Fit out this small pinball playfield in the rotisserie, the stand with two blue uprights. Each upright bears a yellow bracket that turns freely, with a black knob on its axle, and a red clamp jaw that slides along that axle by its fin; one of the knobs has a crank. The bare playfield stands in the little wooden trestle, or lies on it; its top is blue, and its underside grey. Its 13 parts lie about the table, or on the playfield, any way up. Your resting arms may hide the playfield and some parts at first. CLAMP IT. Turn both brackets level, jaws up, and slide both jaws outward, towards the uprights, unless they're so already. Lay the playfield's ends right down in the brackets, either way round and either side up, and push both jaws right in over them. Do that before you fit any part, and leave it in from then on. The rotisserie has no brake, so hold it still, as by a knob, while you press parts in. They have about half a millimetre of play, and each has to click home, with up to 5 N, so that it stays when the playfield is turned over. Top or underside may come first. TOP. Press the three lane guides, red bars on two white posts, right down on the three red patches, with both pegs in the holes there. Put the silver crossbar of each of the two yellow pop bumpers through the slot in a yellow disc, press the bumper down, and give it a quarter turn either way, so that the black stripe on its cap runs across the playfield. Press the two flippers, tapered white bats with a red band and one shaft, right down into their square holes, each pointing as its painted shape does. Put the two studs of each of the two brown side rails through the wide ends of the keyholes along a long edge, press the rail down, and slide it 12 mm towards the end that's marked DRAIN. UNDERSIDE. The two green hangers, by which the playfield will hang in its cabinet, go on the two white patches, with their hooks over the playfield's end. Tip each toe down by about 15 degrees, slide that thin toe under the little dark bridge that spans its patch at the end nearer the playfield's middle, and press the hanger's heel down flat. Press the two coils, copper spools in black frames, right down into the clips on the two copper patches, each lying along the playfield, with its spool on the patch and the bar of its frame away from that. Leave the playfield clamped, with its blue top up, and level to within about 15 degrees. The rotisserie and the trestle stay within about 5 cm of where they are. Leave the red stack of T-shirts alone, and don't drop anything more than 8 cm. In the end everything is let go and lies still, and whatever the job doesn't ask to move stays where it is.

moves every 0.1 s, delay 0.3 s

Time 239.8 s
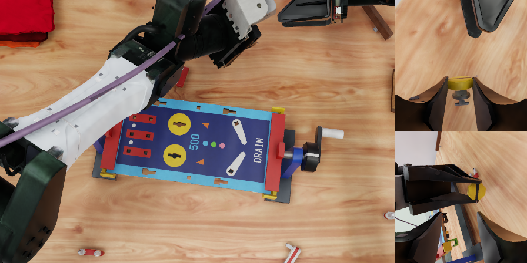C576 R533655336405529511531589533048 L523667335579542545544512411033

R500505500 L501468505506497493490
R500505500 L500469505506498493490
R500505500 L500469504505499493490
R500505500 L500469503505499493490
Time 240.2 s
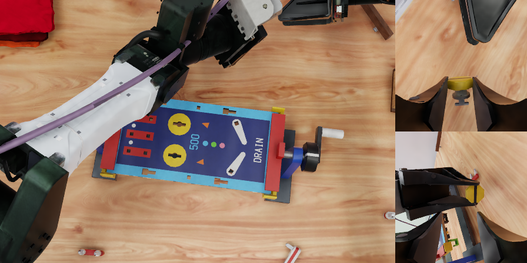C576 R533655336405529511531589533048 L524666335578540549547514413033

R500505500 L500470503505499494490
R500505500 L500472503505499494490
R500505500 L500479503504500495490
R500505500 L500491502502500497490
